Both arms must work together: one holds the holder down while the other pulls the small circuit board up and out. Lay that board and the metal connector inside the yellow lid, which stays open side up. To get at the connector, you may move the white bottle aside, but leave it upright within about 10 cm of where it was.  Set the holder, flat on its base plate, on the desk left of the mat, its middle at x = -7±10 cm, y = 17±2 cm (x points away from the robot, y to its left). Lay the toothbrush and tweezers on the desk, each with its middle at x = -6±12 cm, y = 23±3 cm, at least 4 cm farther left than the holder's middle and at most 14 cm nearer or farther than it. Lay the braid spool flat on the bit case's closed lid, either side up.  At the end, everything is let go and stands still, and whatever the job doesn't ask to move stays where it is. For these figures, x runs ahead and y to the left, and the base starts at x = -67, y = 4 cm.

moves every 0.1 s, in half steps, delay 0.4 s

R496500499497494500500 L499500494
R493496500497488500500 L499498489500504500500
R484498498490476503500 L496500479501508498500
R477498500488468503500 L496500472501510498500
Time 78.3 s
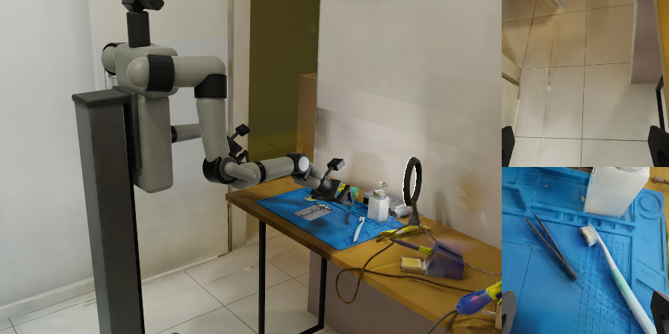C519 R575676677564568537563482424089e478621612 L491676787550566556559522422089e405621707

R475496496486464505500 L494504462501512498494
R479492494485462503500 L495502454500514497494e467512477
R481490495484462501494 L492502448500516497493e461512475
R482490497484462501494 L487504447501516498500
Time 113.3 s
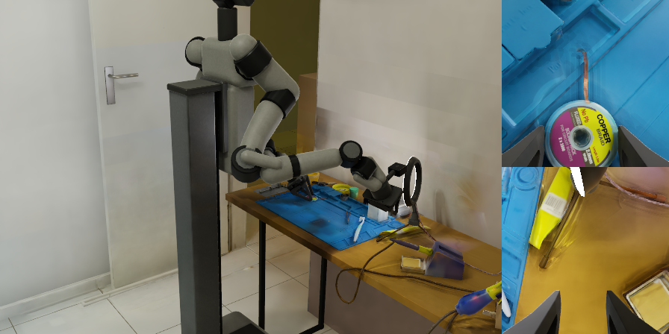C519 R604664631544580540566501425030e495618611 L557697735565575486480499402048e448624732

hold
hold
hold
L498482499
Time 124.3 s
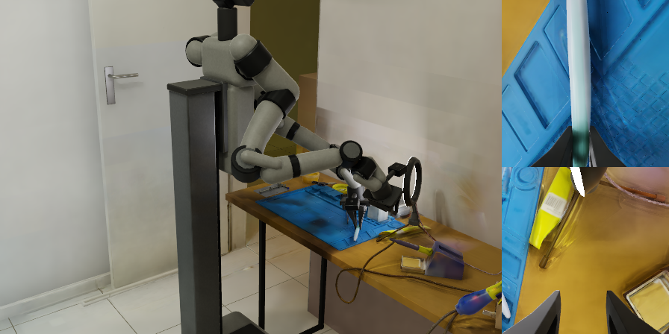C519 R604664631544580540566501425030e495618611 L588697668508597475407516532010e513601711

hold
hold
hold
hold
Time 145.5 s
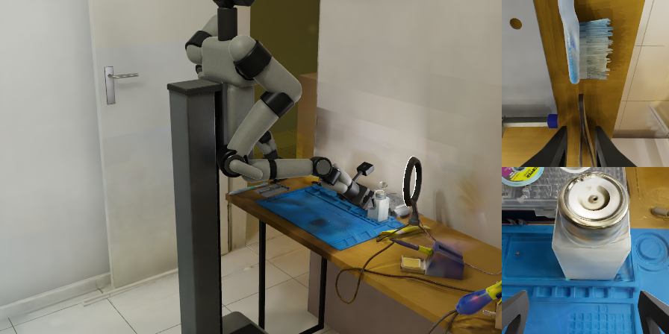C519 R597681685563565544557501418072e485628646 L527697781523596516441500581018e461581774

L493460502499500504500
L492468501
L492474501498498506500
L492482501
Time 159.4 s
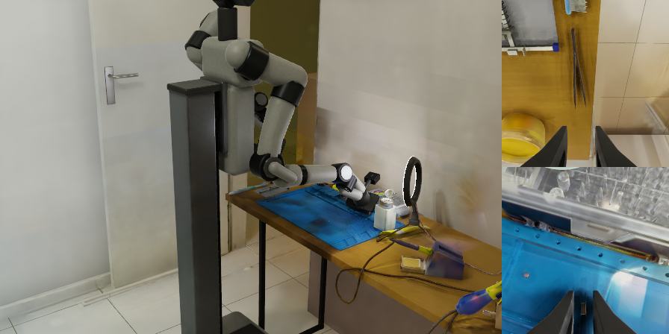C519 R604697700541575551577501437012e510629640 L527678783520597515441500581018e456567777

R498502499500500500495
hold
hold
hold
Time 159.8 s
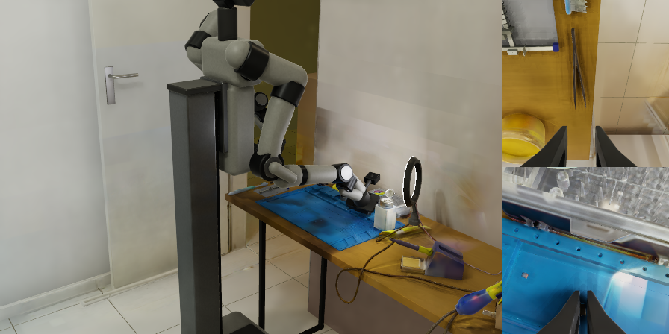C519 R604697700542575551577501437004e510629640 L527678783520597515441500581018e456567777

R500500500500500500507
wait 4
R497486498
R492474497
R479458504500490500500
R463456512499480502500
R449454527496470505500
R445458536494466505500
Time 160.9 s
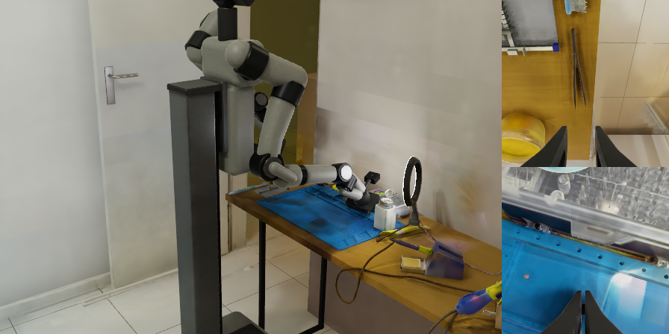C519 R604696700542575552577500437002e510629640 L527678783520597515441500581018e456567777

R451472548492478501500
R461486554490492500500
R467490560492498501500
R474490561490500500500
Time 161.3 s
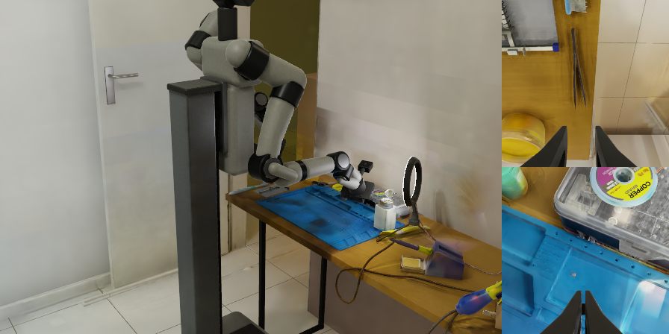C519 R596686705532575557586502450002e509628634 L527678783520597515441500581018e456567777

R479490560491504498500
R475494562490504500500
R483498562490504500500
R489498567490504500500
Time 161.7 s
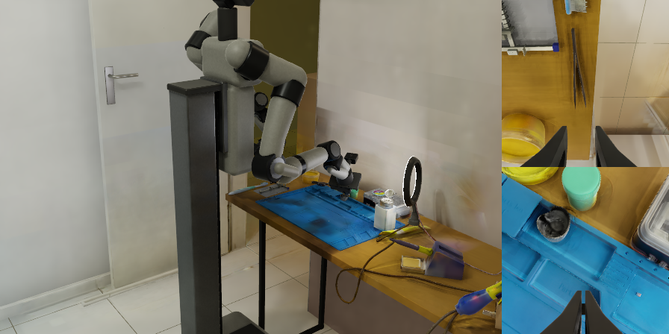C519 R587684716526579555591500458002e512628634 L527678783520597515441500581018e456567777

R496494568490504500500
R512496570490504500500
R532500567491504498500
R541500564491504498500
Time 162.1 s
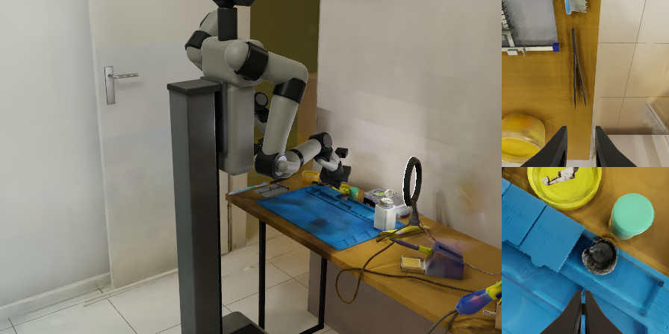C519 R581684729525583550590498457002e514628644 L527678783520597515441500581018e456567777

R541504559493504500500
R539510548493504500500
R539512535494504498500
R530504523
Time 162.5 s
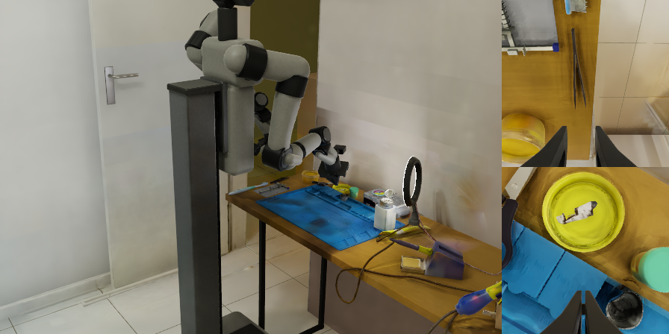C519 R582686742525587543590496456002e520627658 L527678783520597515441500581018e456567777

R520508513
R515514507
R513520500
R513516500
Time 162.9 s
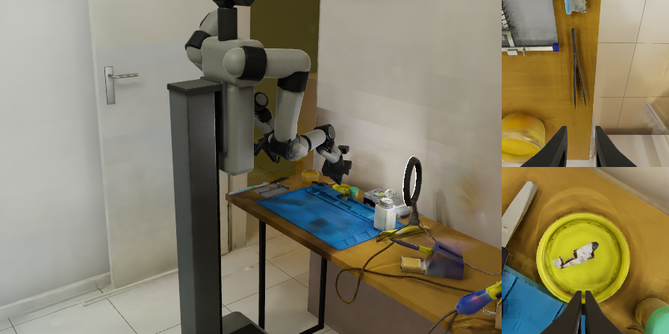C519 R586690751524589539590495456002e526622670 L527678783520597515441500581018e456567777

R513504500
R513502500
R511506499
R511512499
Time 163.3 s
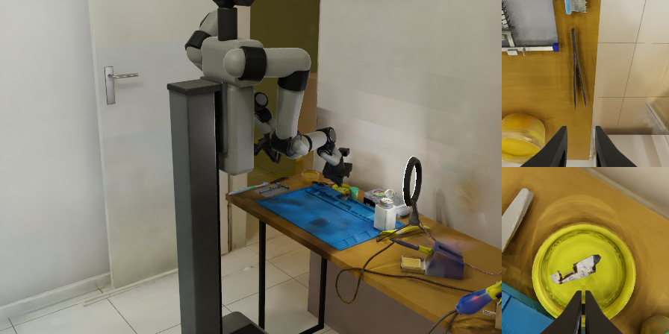C519 R587693753524589539590495456002e527621674 L527678783520597515441500581018e456567777

R512512497
R511504499
R511496499
R512496497
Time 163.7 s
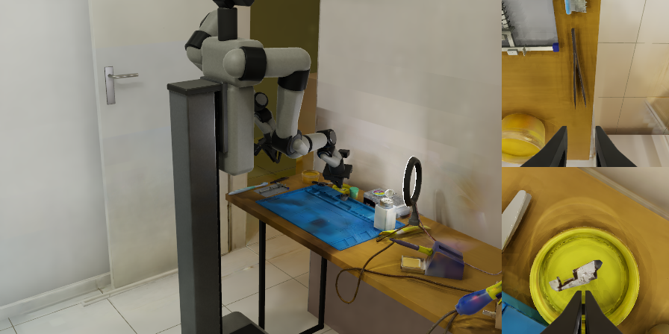C519 R588695754524589539590495456002e527620675 L527678783520597515441500581018e456567777

R512496497
R511496496
R511496496
R508498496
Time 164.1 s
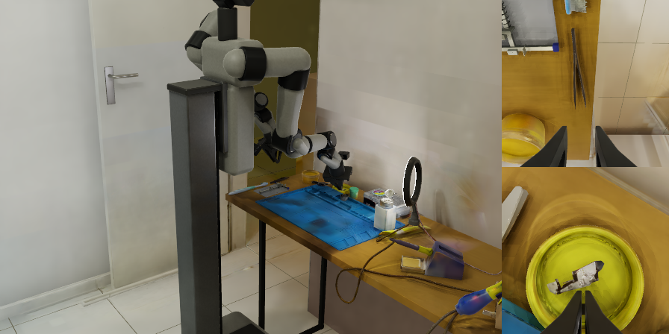C519 R588696754524589539590495456002e527620676 L527678783520597515441500581018e456567777

R505500496
R504498498
hold
hold
R500500500500500500514
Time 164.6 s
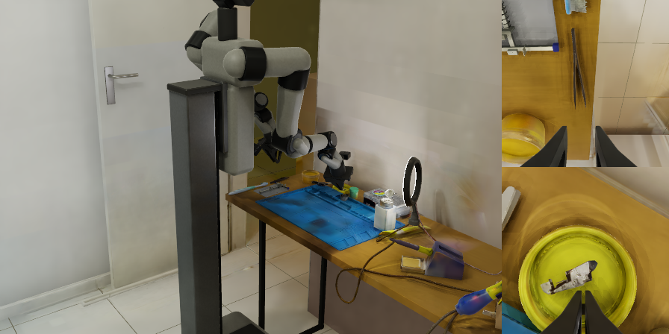C519 R589696753525589539589494455002e528620676 L527678783520597515441500581018e456567777

R500500500500500500511
R500500500500500500506
hold
hold
hold
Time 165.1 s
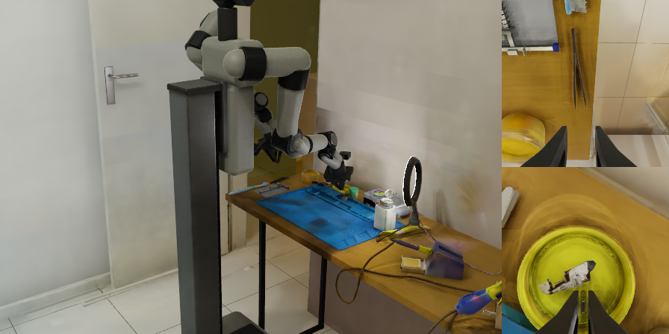C519 R589696753525589539589494455009e528620676 L527678783520597515441500581018e456567777

R500480500
R500462500
R493440492
R479436484
R464442455
R451456429
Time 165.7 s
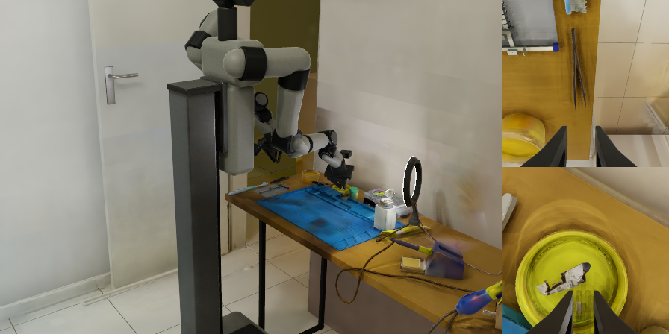C519 R591693754527588539588493454013e527620675 L527678783520597515441500581018e456567777

R450482434498498506500
R458496453497498508500
R469504481500498507500
R477502500501496506500
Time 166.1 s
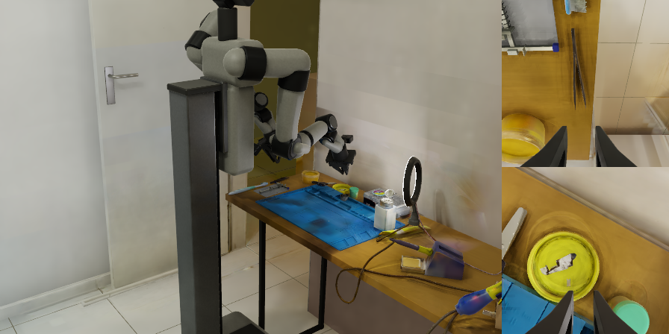C519 R591679751529587539588491454013e527623669 L527678783520597515441500581018e456567777

R484506505
R484506505501496506500
R484506505
R484506505
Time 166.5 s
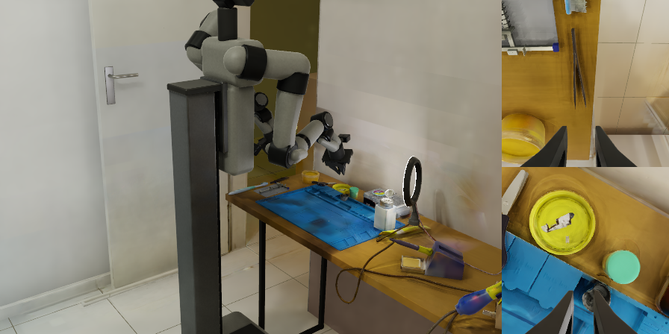C519 R585675740529588538588491453013e523626659 L527678783520597515441500581018e456567777

R489504504
R493504502
R497502500
hold
hold
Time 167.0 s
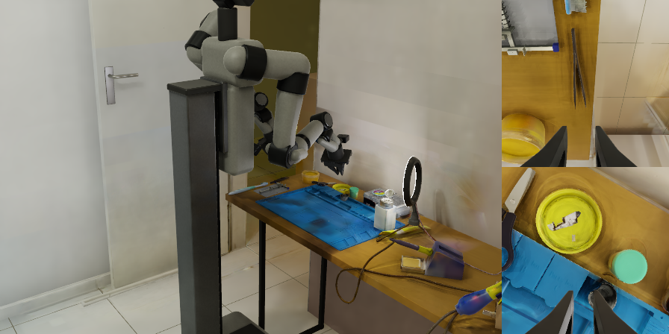C519 R584675740527588539589493454013e523626658 L527678783520597515441500581018e456567777

hold
hold
hold
hold
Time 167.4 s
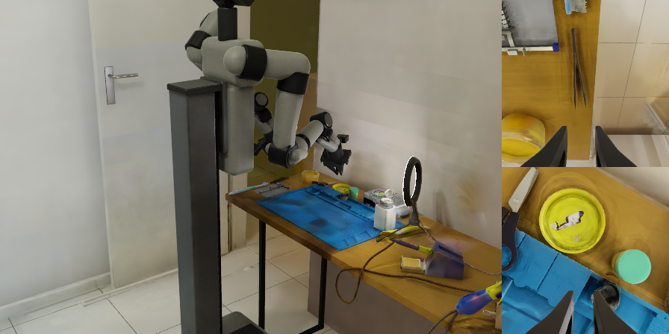C519 R583675741526588539589494455013e523626658 L527678783520597515441500581018e456567777

hold
hold
hold
hold
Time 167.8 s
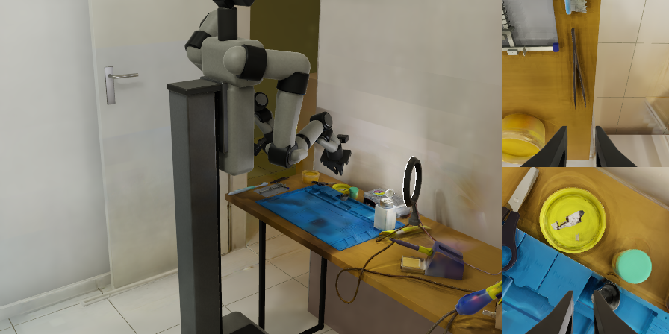C519 R583675741526588539589494455013e523626658 L527678783520597515441500581018e456567777

hold
